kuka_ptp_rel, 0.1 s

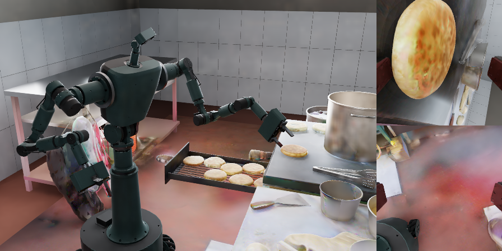R joints 76 -81 68 140 -17 -76 -157, 355 -421 122, 55 0 -84, -3 -100 -1, 86. L joints -138 -98 106 -87 1 58 -93, 862 285 272, 84 -24 -49, 47 -13 87, 78. Base. Head 20 54. Camera 1460 -1318 950, -55 76 -34, 81 59 0

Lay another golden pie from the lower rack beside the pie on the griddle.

L: PTP_REL {A1 0.04, A2 0.08, A3 0.02, A4 -0.88, A5 0.00, A6 0.80, A7 0.00}
L: GRIP(86.0)
